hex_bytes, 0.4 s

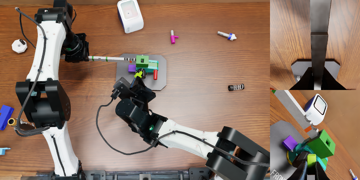R 9 761 286, -3 34 94, 62 -73 29, 10. L -183 775 382, 25 97 -1, 5 -1 100, 10. Camera 896, 0 95 31, 100 0 0

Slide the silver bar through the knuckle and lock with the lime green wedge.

800800800800800800FFF7887FF81A800800800FFF
